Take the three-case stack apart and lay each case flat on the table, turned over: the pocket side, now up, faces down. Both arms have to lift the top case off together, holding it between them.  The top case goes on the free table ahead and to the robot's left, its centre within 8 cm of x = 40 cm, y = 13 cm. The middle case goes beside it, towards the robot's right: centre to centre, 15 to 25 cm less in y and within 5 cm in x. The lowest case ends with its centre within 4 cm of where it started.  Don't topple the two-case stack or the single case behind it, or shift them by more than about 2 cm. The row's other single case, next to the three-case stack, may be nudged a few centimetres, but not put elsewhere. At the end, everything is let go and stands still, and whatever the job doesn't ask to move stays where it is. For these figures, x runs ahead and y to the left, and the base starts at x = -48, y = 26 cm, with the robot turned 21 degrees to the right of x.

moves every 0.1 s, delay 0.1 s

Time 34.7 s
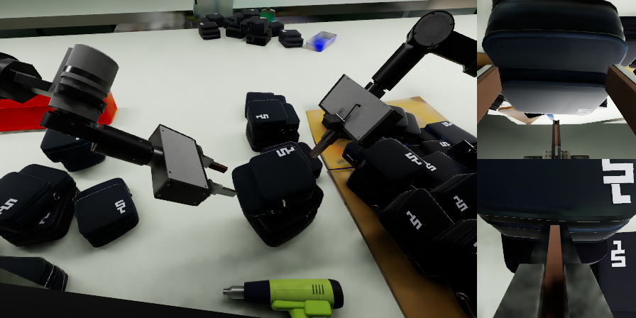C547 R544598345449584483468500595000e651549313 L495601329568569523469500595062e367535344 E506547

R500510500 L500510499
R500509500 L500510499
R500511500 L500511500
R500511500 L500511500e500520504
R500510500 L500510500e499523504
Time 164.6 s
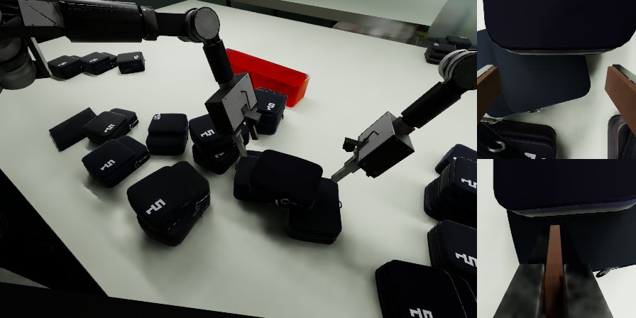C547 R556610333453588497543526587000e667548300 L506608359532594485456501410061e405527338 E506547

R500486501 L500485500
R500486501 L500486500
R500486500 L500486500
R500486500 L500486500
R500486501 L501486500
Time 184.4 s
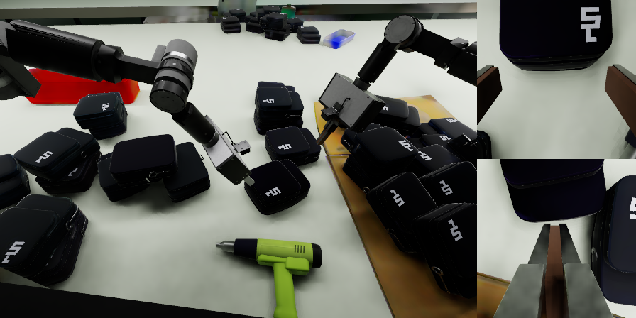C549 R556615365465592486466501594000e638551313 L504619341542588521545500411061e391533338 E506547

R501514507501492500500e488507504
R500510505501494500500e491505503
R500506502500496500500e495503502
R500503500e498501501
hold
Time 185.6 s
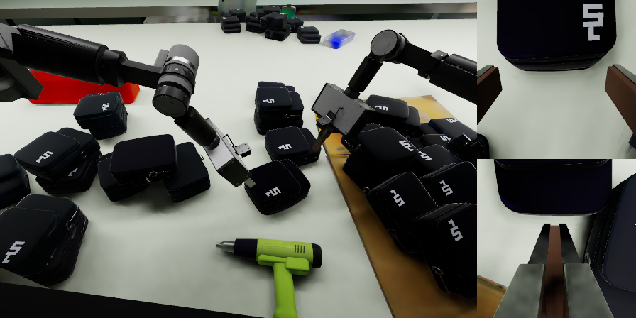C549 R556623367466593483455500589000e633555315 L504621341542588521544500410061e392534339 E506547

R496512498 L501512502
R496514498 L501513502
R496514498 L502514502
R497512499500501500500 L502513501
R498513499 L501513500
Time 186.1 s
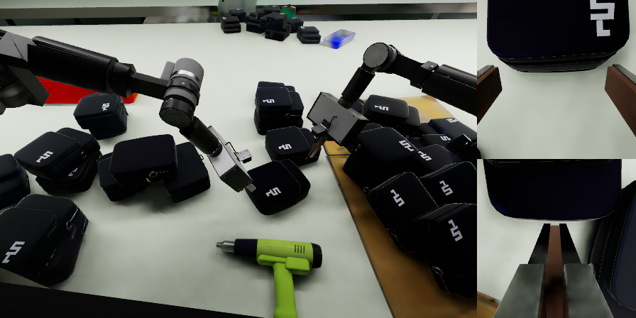C549 R554629366466593483455500589000e633559315 L505628342542588521545500410061e393538340 E506547

R499514499 L500513500
R499514499 L500514500
R499514499 L501514500
R499513499 L501513500
R500512500 L500512500
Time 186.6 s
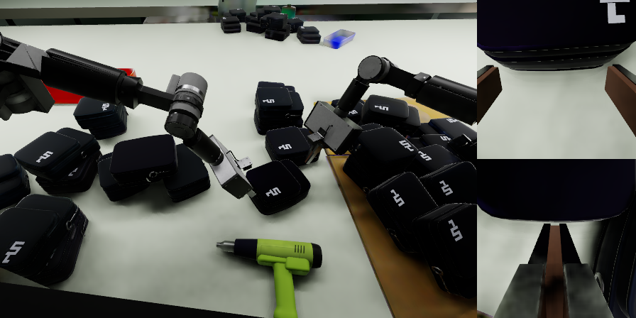C549 R553637366466593483455500590000e633563315 L505635342542588521545500410061e395542341 E506547

R500512500 L500511500
R500511500 L500510500
R500509500 L500510500
R500508500 L500509500
R500508500 L500507500
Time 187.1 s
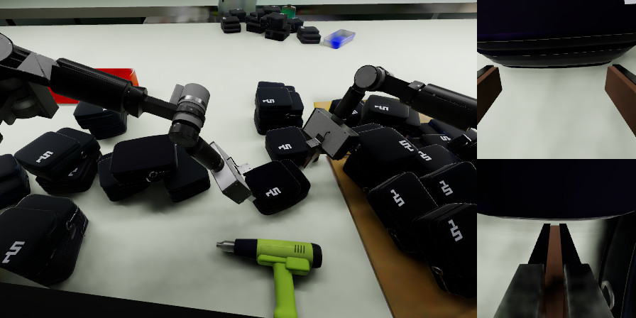C549 R553642366466593483455500590000e633566315 L505640342542588521545500410061e396544341 E506547

R500507500 L500506500
R500506500 L500506500
R500504500 L500505500
R500504499 L500504500
R500505500 L500504500
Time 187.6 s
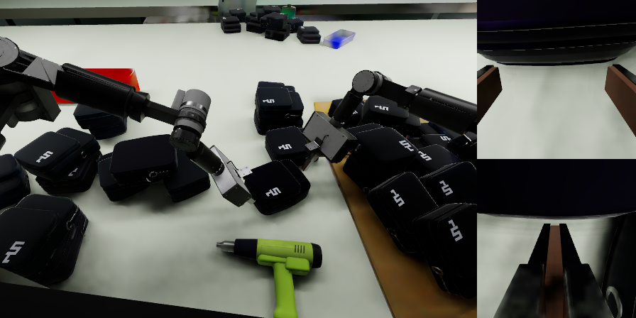C549 R553645366466593483455500589000e632567315 L505643342542588521544500410061e397546342 E506547

R501505500 L500505500
R500504500 L500504500
R500503500 L500503500
R500503500 L500503501
R500503500 L500503501
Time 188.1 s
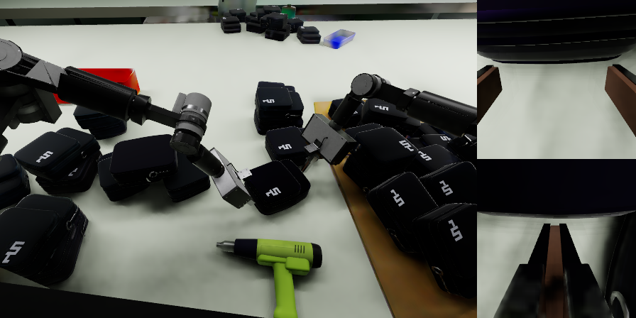C549 R553647366466593483455500590000e632568315 L505645342542588521545500410061e397547342 E506547

R500503500 L500503500
R500503500 L500503500
R500503500 L500503500
R501502500 L500502500
R501501500
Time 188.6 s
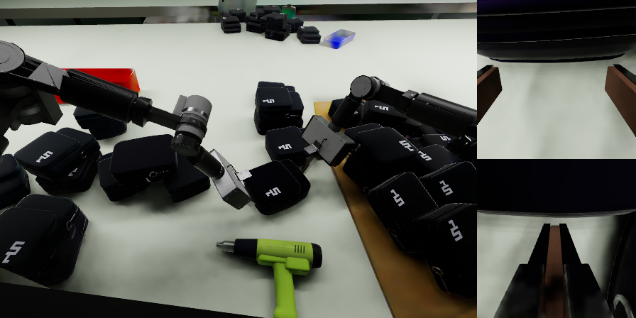C549 R553648366466593483455500589000e632569315 L505647342542588521545500410061e397548342 E506547

R499501499 L501501500
R498502499 L502501501
R498502499 L502501501
R498501499 L502501501
R498501499 L502502501
L502501501
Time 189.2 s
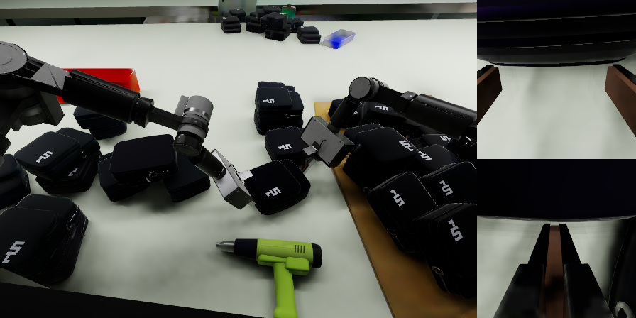C549 R552649365466593483455500589000e632570315 L506647343542588521545500411061e398549342 E506547

hold
hold
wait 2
R500500499 L501500500
R500500498 L502501499
R500500498 L502501499
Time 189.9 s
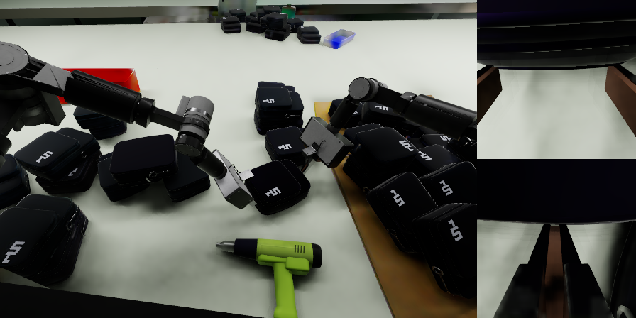C549 R552649365466593483455500589000e632570315 L507647343542588521545500411061e399549342 E506547

R499500498 L502500500
L502500500
R499500499 L502500500
R498500499 L502500501
R498500499 L502500501
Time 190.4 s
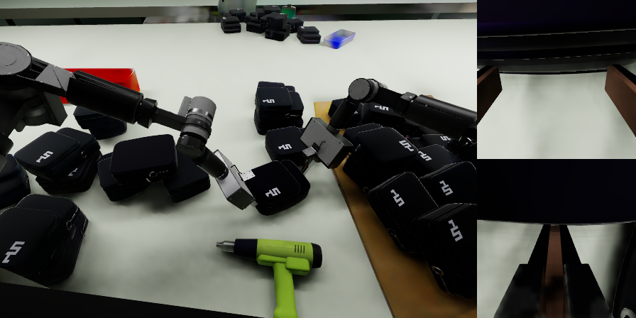C549 R552649365466593484455500590000e632570315 L508648343542588521545500411061e399549342 E506547

R498500499 L502500501
R498499499
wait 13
R498500499 L502500501
R498500499 L502500501
R497499499
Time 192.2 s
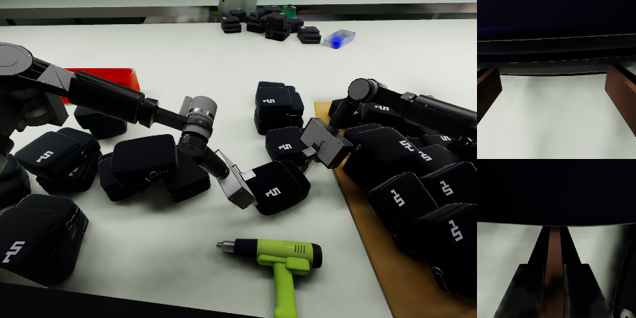C549 R552649365467593484456500590000e632569315 L508648343542588521545500411061e400549342 E506547

R497498498 L501498500
R498497498 L501497500
R499493498 L502493500
R499490498 L502490499
R499487497 L503488498
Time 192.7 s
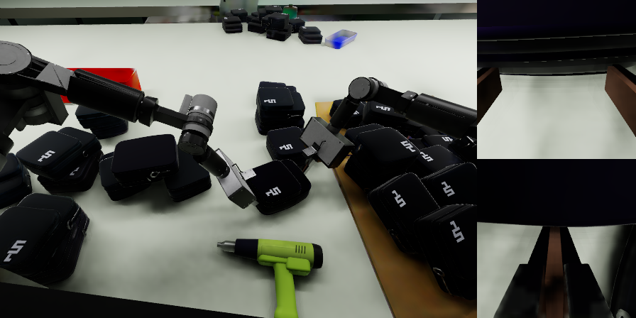C549 R551648364467593484455500590000e633569315 L508646343542589521545500411061e400548342 E506547

R499486496 L503486498
R499488497 L502489499
R498490498 L502488500
R497489498499500503500 L502486500501501498500
R498488499498500504500 L502485500502501497500
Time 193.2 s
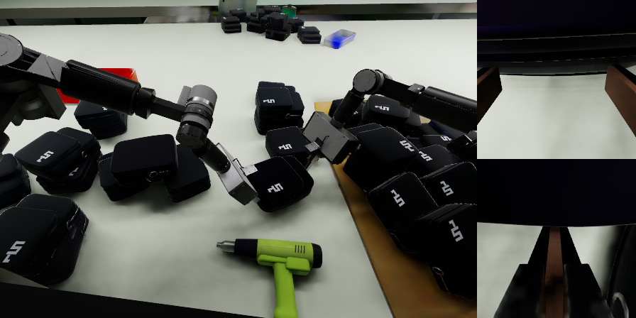C549 R552642363466593484456500590000e634566315 L509640342542588521545500411061e399545341 E506547

R498490499498500504500 L502487500
R497491499499500504500 L502487501501500498500
R498490499499500504500 L502486501502500497500
R498489499498500504500 L502485501502500497500
R497488498498500504500 L501484501502501497500
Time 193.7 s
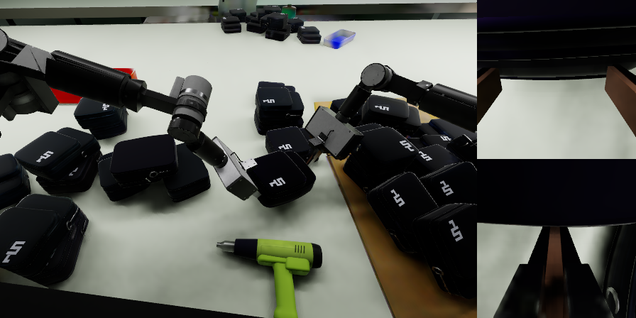C549 R552637363460590481456500590000e637566314 L509632342546586523545500411061e396541340 E506547

R497491499499500504500 L501488501
R498491499499500504500 L502488502501501498500
R498490499498500504500 L502486502501501497500
R498489499498500504500 L502485502502501497500
R498489499499500504500 L502485502502501497500
